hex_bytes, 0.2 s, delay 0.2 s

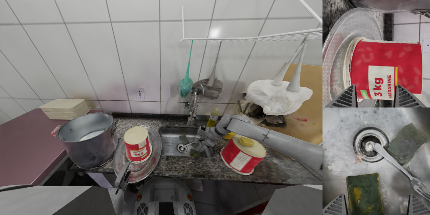R 305 654 444, -20 95 24, 44 -13 89, 89. L -177 526 219, 5 30 95, 2 -95 30, 55. Base. Camera 774, 0 54 84, 100 1 0

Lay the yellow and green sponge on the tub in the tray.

7AF7D68878747D37BB3E0800800800800800800884800800800
